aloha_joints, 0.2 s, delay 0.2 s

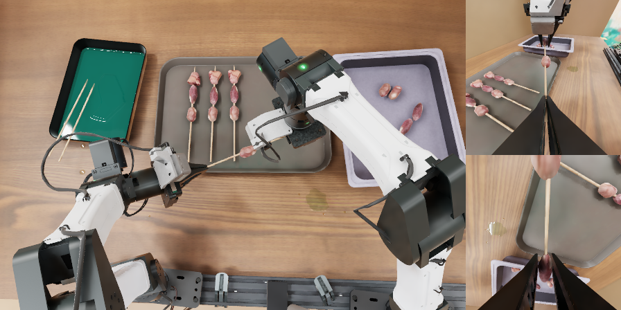R joints 37 120 105 -74 4 -82, 331 -13 117, 4 -4 -100, 88 48 1, 21. L joints 21 78 22 -17 69 72, 236 173 102, 43 -84 -34, -89 -46 1, 3. Camera 32 53 880, 29 7 -95, 11 -99 -4
[0.373, 1.364, 0.390, -0.304, 1.198, 1.255, 0.03, 0.651, 2.098, 1.827, -1.297, 0.070, -1.428, 0.22]

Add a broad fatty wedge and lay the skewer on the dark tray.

[0.374, 1.364, 0.390, -0.306, 1.194, 1.255, 0.00, 0.770, 2.139, 1.890, -1.310, 0.001, -1.333, 0.10]
